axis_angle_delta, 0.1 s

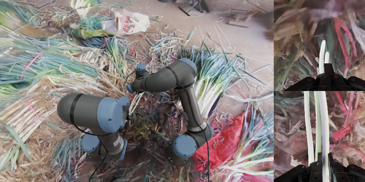R 530 21 104, -18 9 -98, 44 90 0, 11. L 253 121 155, 4 9 -100, 40 91 10, 1. Camera -196 -19 1244, 55 4 -83, 5 -100 -1

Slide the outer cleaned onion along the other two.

right position: -0.6 0.3 0.0; rotation: 0.17 0.69 0.70 0.2; gripper: 0.9
left rotation: -0.85 -0.53 0.00 0.1; gripper: 0.0
